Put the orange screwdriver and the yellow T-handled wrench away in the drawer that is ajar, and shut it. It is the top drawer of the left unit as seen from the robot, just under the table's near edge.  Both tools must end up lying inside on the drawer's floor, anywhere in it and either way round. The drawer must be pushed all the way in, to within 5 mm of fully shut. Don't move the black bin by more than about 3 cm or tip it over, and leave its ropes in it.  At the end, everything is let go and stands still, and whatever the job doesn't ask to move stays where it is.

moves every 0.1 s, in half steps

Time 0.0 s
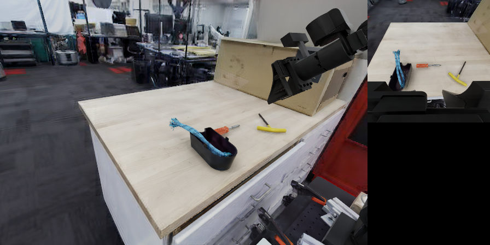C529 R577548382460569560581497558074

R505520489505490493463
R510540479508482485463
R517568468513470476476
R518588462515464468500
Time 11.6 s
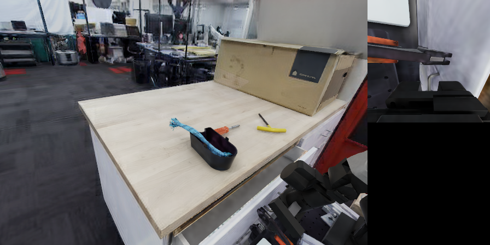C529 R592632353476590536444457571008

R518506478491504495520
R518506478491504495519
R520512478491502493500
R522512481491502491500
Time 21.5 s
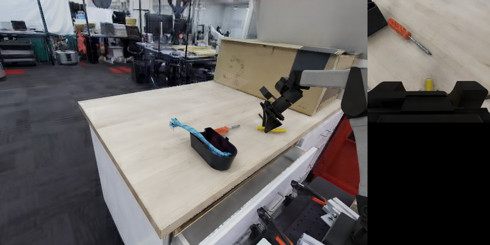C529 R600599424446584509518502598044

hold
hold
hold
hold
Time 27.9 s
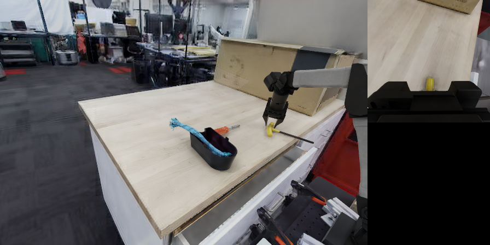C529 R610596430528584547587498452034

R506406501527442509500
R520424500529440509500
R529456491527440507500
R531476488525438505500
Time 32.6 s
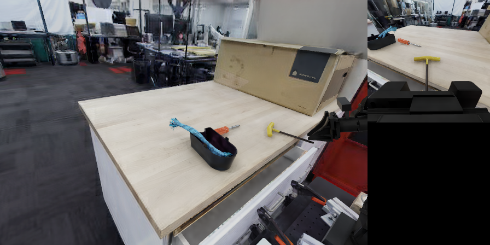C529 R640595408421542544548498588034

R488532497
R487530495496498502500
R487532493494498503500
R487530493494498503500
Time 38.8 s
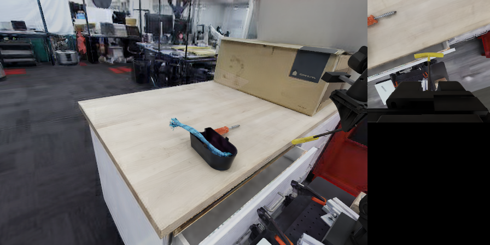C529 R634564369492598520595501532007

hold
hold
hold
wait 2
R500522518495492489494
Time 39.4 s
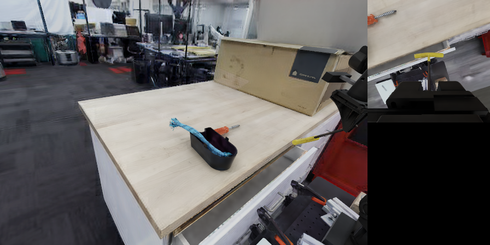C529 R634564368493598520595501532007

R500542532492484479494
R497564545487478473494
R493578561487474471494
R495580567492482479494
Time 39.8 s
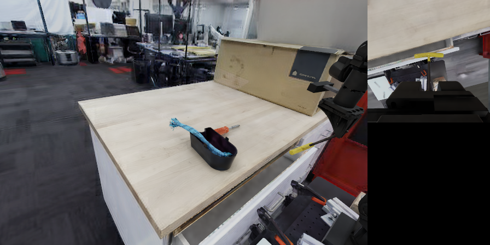C529 R632572371501600510591495541007

R498576569498488484494
R497572567505494491494
R495572567507496493494
R491574565508500497494
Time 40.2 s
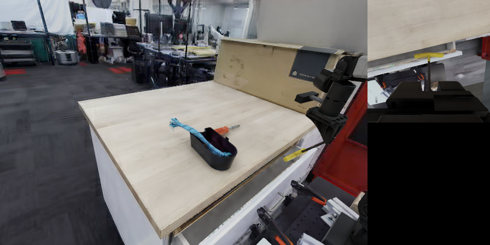C529 R632583377504600507590493544007

R489576564508502499494
R483572562506516503494
R476568559507528507494
R472558555507540511494
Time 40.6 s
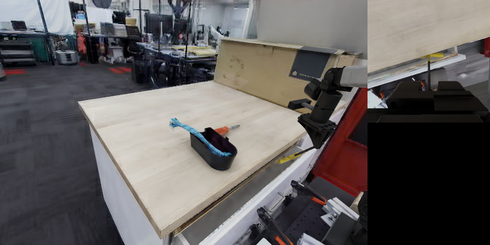C529 R631592382504600507593494535007

R469550548508548515494
R468542542508552517494
R466538538508554519494
R468536538506554519494
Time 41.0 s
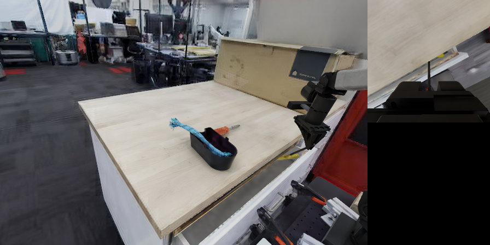C529 R627596386501599510599498512007

R470536536506556519494
R470538538506556521494
R468538538508556521494
R466540538512556521494
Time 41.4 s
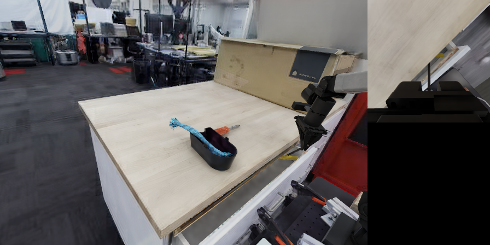C529 R625599388498599513599504487007

R464542538514556521494
R462542536522554520494
R460536537530552517494
R457528531538550514494
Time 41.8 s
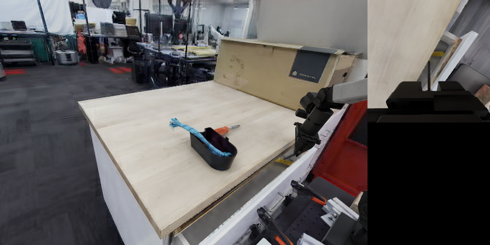C529 R620608389495598520590513459007

R457518531544550511494
R455516533547550509494
R460516535547550507494
R474506541539538504494
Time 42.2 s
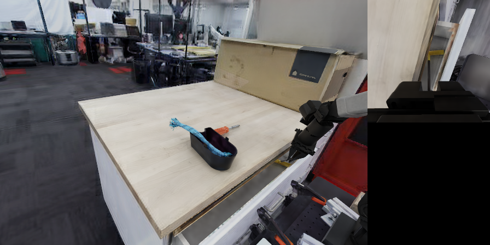C529 R614613387497594534580523445006

R478504541535534504495
R480504536532530502495
R479504529530526503495
R481502524527522503495
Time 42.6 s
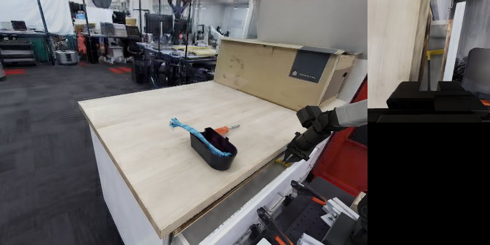C529 R611616388503589545570530436006

R482500522523516504495
R486500516518512502495
R485502512514508500495
R485504508512506501495
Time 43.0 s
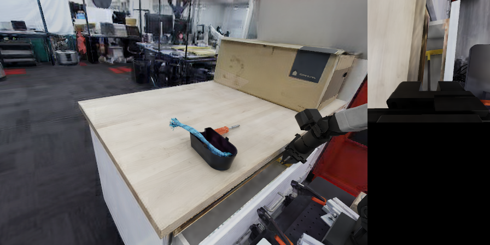C529 R609617389505587550567534434006

R485504506510506501495
R487502506508504501495
R489498505506502501495
R491498505
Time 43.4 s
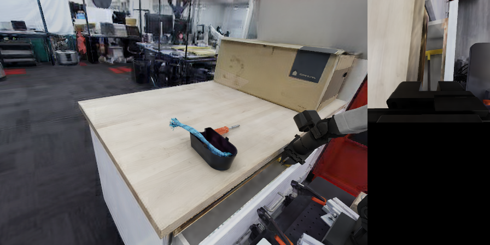C529 R609618389507585551565535433006

R491498505
R491498505
R491498505
R492498505
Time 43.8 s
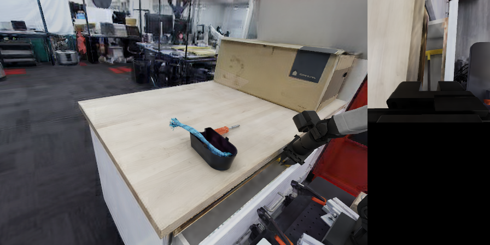C529 R608618389507585552565535433006

R494496505
R496496504
R496496504
R496496504
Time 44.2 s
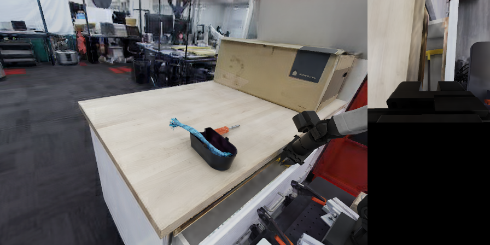C529 R608618389507585552565536433006

R496496504
R498496504
R498496504
R500498502
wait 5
R500498500500500500514
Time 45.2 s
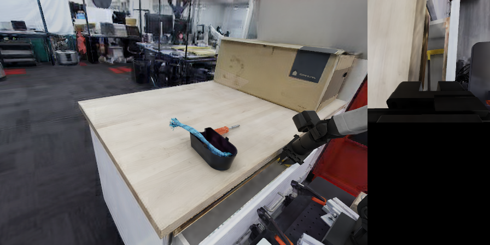C529 R608618389507585553565537433006

R500498500500500500511
R502500500500500500510
hold
R502504496
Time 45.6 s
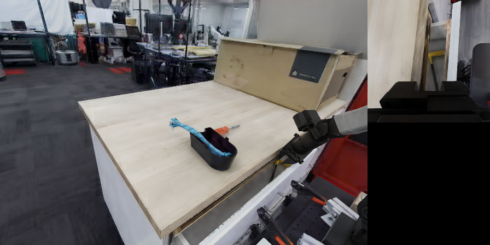C529 R608617390506583555565538434015

R499506494
R499506494
R504484483
R507464473
R508434463
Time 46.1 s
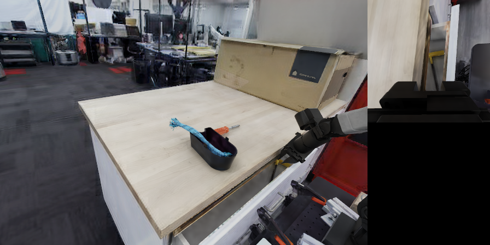C529 R608614389506583556565539435015

R507416457494500499500
R504396459488498499500
R498382460484498500500
R468390465480498498500
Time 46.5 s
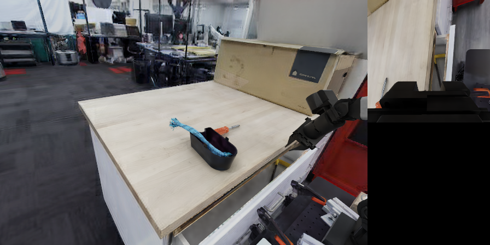C529 R607595387504581558565542436015

R442406466476498499500
R422452470473498497500
R427494480471504493500
R436524489473508491500
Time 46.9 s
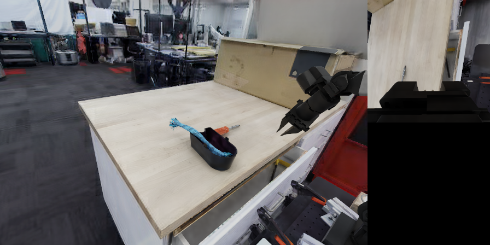C529 R594581387498583556568542440015

R467528492477510489500
R462514502485510492500
R451504513489510493500
R430502520491508493500
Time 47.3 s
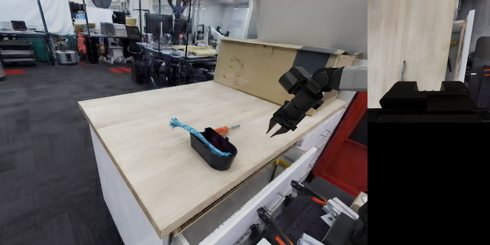C529 R583583387499588548568536436015

R449508514491506493500
R453510513491508491500
R451510513491508491500
R434508519491508491500
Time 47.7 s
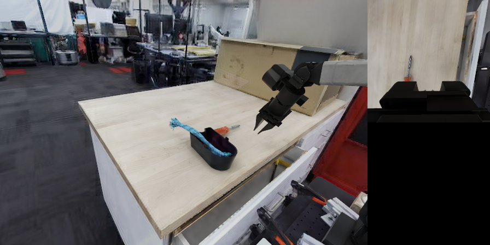C529 R574583390499588547568535435015

R449512512493506491500
R453512511491506491500
R451514513491508489500
R434512519491506491500
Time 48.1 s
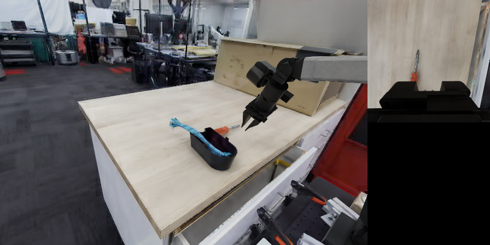C529 R563582393498589545568534435015

R451516512491504491500
R453520507491504489500
R457518509489506489500
R447518512491504489500
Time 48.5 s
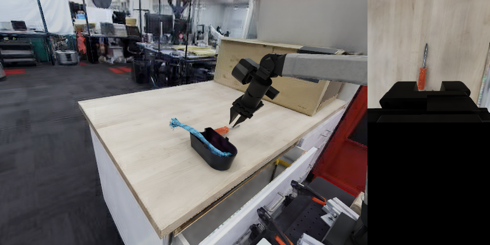C529 R550581397497590543568534435015

R453522507491504489500
R466524500490504487500
R478524500490504487500
R486524500490504487500
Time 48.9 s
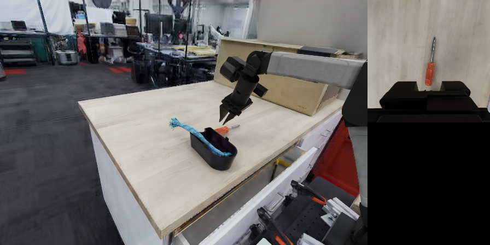C529 R542580398496591542568533435015

R490526499492504487500
R492528497492504487500
R492528497492504487500
R494528497493504489500
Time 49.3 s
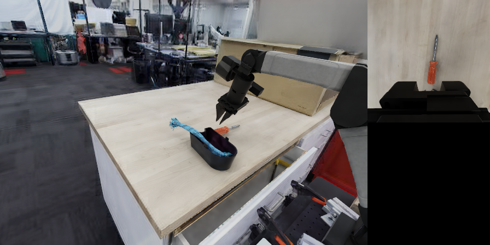C529 R539580399497591541568532434015

R496528498495504489500
R496528498495504489500
R496526498495502489500
R500526498495502489500
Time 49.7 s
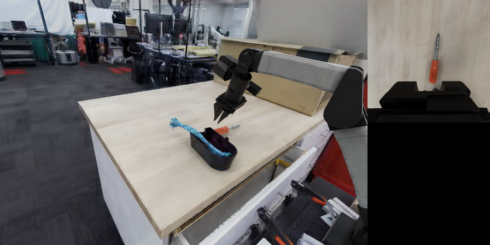C529 R537580399497591541568532434015

R506528495495502489500
R506528495495502489500
R506528497495502489500
R506528497495502489500
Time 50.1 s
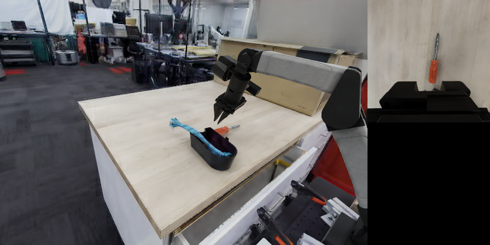C529 R537581399498592539568530433015

R506526497497502490500
R504516498499502492500
R504506500
hold
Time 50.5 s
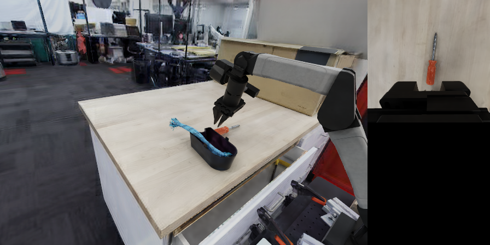C529 R538583399502592538569526433015

hold
hold
hold
hold
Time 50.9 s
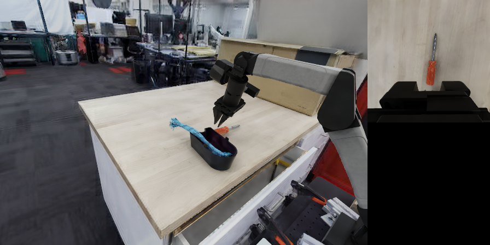C529 R538583399503592539569526433015

R508512515507504493533
R517522528514508484533
R520536532516508480521
R517546530514508478500
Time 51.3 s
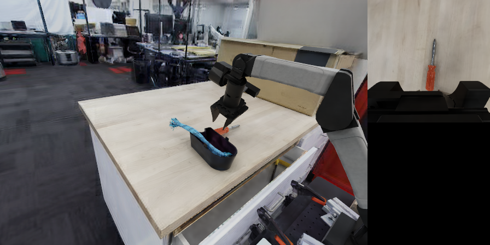C529 R541586402510590543569525432049

R508538521508504485500
R500536516505502491500
R495530513502500496500
R493528513
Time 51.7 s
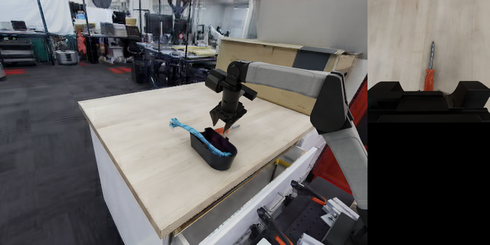C529 R542591403517589543569521431049

R491526511
R491524511500500500500
R493522511
R493524511500500500500
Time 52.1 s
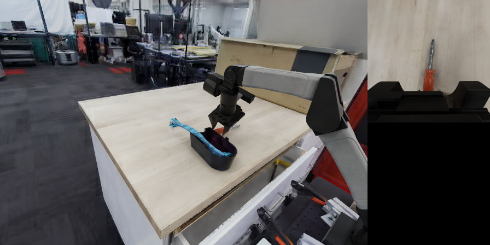C529 R542595403518589542570518431049

R493520513500500500500
R493514513
R493508513
R491498513
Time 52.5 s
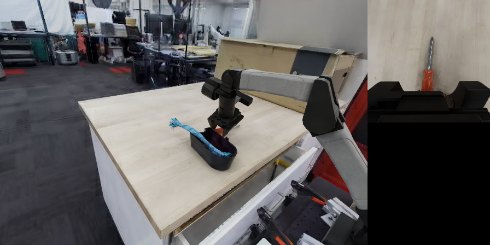C529 R542598403520589540570516430049

R491494513505500506500
R491494513505500506500
R491494513505500506500
R491494513505500506500
R491494511505498506500
R491494511505498506500
R489494509505498506500
R489494509505498506460
R489494509505500506460
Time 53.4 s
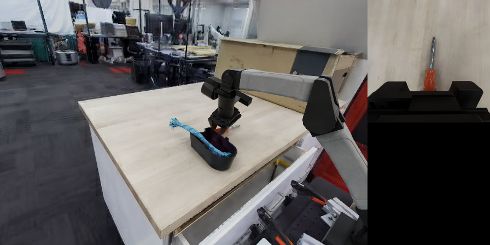C529 R541597405518589543570519431030

R496498502500500502465
R505500493498500498476
R509502491496500496477
R509502491496500496477
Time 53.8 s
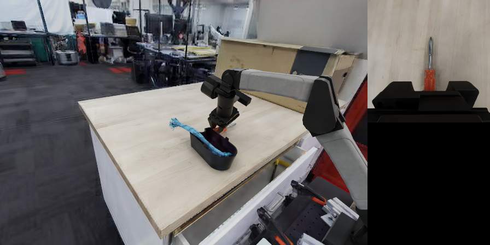C529 R540597406516588544570521431025

R509500491496500496490
R509502491496500496490
R509500491496500496490
R511478489498500498490
R511456487500500500490
R514428480503500506490
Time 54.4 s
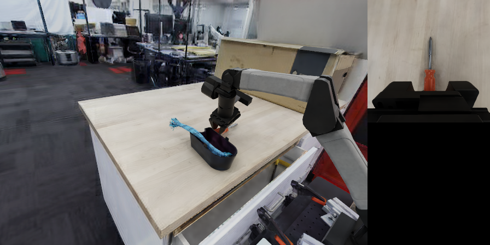C529 R541597404519589542570518431025

R515400476507500511490
R525380455508500519490
R537362435507502525490
R544376423503502528490
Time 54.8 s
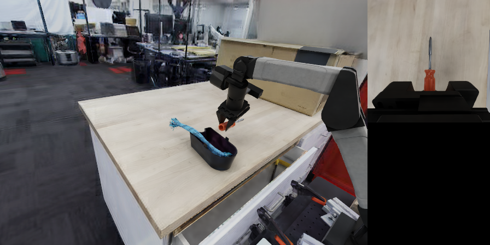C529 R546584398514589542569522431025

R540400423501502528490
R536430426497504525490
R534454428493504523490
R534464428493506523490
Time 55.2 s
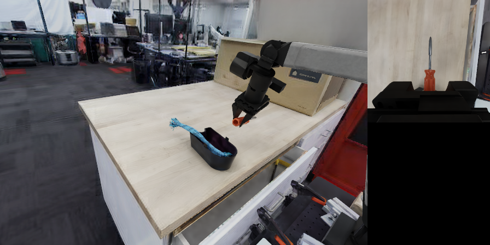C529 R554574385507592539567525430025

R536466426491506523490
R536464426493506525490
R536464428491506525490
R538472425491508523490
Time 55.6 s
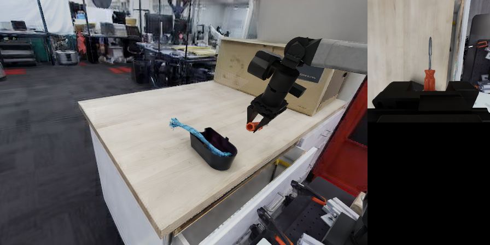C529 R561571373500594533564525428025

R540478425489508523490
R543488421486508522490
R540492425486506520490
R533498434488506519490
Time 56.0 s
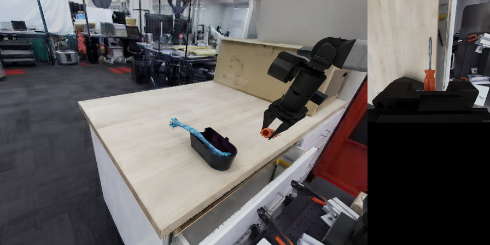C529 R568570362494596527561525425025

R526504445490506519490
R521508455492506517490
R514506466494506517490
R506500477498504516490
